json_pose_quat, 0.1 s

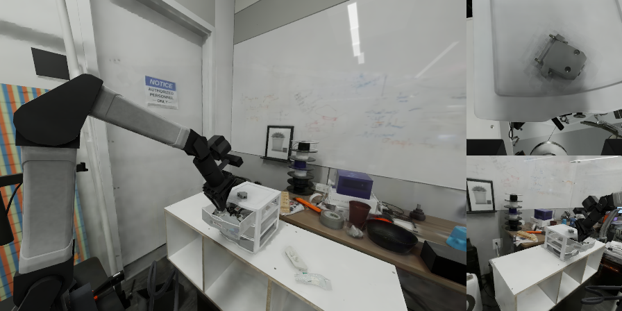R 403 -44 163, 55 -6 -84, -12 -99 -1, 22. Camera 49 -395 444, 75 63 -19, 64 -77 2
{"arm": {"position": [0.403, -0.044, 0.163], "rotation": [0.014, 0.956, -0.059, 0.287], "gripper": 0.022}}

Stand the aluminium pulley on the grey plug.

{"arm": {"position": [0.408, -0.045, 0.221], "rotation": [0.019, 0.929, -0.057, 0.364], "gripper": 0.007}}
